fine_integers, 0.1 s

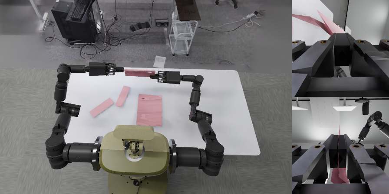R 562 -78 355, 2 100 0, -100 2 -1, 1. L 529 124 465, 25 -92 -30, 16 -26 95, 0. Camera -142 -41 1379, 46 0 -89, 4 -100 2
56163,-7812,35526,-11989,12093,11895,123,52859,12435,46467,18452,3189,1224,0

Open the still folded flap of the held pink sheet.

55908,-7556,35629,-12049,12021,11947,0,52607,12350,46338,18448,1852,2493,0
